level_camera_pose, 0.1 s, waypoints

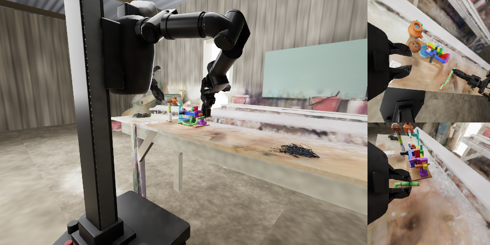R 134 170 1149, -3 82 56, 36 54 -76, 15. L -161 80 1375, 57 81 -15, -42 13 -90, 30. Camera 258, 0 18 98, 100 0 0
R534543537497582556536554424015 L460520594557581485458513410030

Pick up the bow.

R531542537498581559536556425000 L460520590556581485457514411030
